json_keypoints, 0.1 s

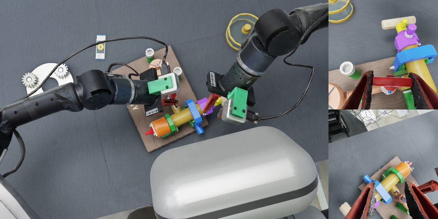R 274 -70 245, -37 52 -77, 48 82 32, 29. L 353 5 143, -7 -72 -69, -100 10 1, 37. Camera 166 75 1037, 17 -5 -98, -26 -96 0
{"right": {"points": [317.8, -132.0, 337.4, 262.2, -89.9, 236.7, 285.6, -49.6, 252.7]}, "left": {"points": [361.6, 91.5, 225.7, 324.3, 7.5, 143.4, 381.3, 2.0, 143.1]}}

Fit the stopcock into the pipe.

{"right": {"points": [317.8, -131.9, 337.4, 262.2, -90.0, 236.6, 285.9, -49.2, 252.8]}, "left": {"points": [362.1, 92.6, 221.3, 342.9, 6.7, 139.1, 362.8, 4.8, 138.8]}}
